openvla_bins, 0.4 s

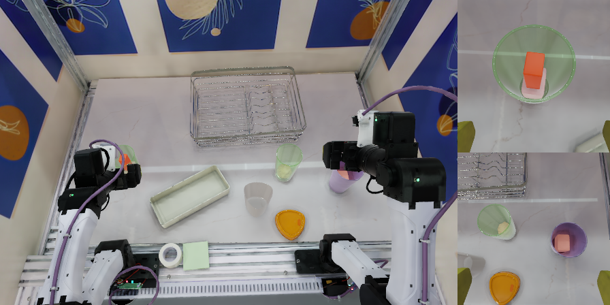R 293 -2 723, 0 -16 99, 100 -2 -1, 93. L -333 56 907, -4 -21 98, 100 -8 2, 93. Camera 968, -2 -50 -86

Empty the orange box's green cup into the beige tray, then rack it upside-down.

128 128 128 128 128 128 255 128 128 128 128 128 128 255
